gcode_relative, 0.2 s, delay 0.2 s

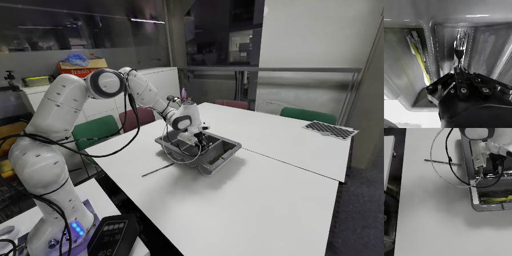R 704 -73 68, 20 -2 -98, 3 100 -1, 6. Camera 51 -684 650, 63 65 -42, 69 -72 -7

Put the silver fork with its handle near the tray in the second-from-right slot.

G91 G1 X-0.7 Y0.0 Z-1.3 A0.1 B0.0 C-0.1 S0.1
